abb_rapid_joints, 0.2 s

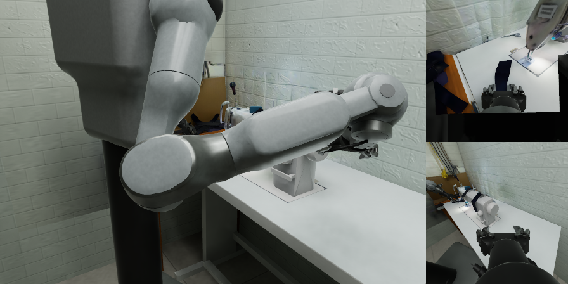R joints 82 -73 -86 116 5 -29 -79, 292 -446 207, 74 33 -59, 40 -92 -1, 89. L joints -16 -50 104 -50 -80 -10 32, 609 276 10, 40 -55 -74, -82 -58 -1, 62. Camera -482 -644 483, 75 58 -31, 61 -79 0
T_ROB_R: MoveAbsJ [82.3,-73.4,-86.3,116.2,4.8,-29.4,-78.9], vmax, fine, tool0;
T_ROB_R: g_MoveTo 89.4;
T_ROB_L: MoveAbsJ [-15.7,-49.7,103.7,-50.4,-80.0,-10.4,31.9], vmax, fine, tool0;
T_ROB_L: g_MoveTo 61.9;

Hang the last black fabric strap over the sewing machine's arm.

T_ROB_L: MoveAbsJ [-15.2,-50.0,103.5,-49.8,-80.2,-10.7,31.8], vmax, fine, tool0;
T_ROB_L: g_MoveTo 62.3;
